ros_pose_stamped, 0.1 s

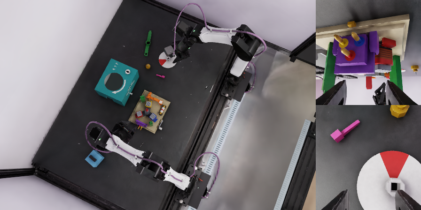R 352 -261 71, 33 48 -82, 81 -58 -1, 40. L 381 167 94, -20 -68 -70, 96 -28 0, 35. Camera 192 275 1369, 9 -20 -98, -90 -43 0
right_pose: {position: {x: 0.3517, y: -0.2612, z: 0.0708}, orientation: {x: -0.848, y: -0.434, z: -0.268, w: 0.143}}
right_gripper: {position: 0.0402}
left_pose: {position: {x: 0.3810, y: 0.1666, z: 0.0944}, orientation: {x: 0.739, y: 0.552, z: -0.308, w: 0.231}}
left_gripper: {position: 0.0353}

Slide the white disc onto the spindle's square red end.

right_pose: {position: {x: 0.3548, y: -0.2848, z: 0.0697}, orientation: {x: -0.873, y: -0.409, z: -0.239, w: 0.117}}
right_gripper: {position: 0.0397}
left_pose: {position: {x: 0.3809, y: 0.1666, z: 0.0943}, orientation: {x: 0.739, y: 0.552, z: -0.309, w: 0.231}}
